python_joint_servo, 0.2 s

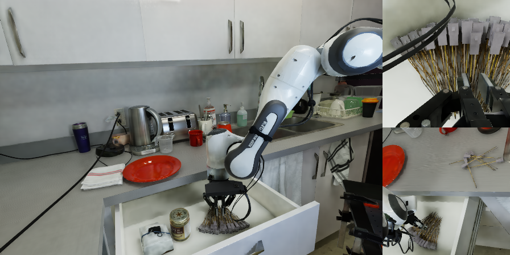R joints 11 45 0 -105 -2 150 72, 625 114 -139, 0 -1 -100, 86 50 0, 19. Camera 368 707 383, 51 -83 -24, -86 -51 -7
arm.servo_j([0.184, 0.789, -0.003, -1.825, -0.040, 2.624, 1.265])
arm.gripper.move(0.019)

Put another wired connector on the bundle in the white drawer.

arm.servo_j([0.185, 0.758, -0.003, -1.847, -0.040, 2.614, 1.265])
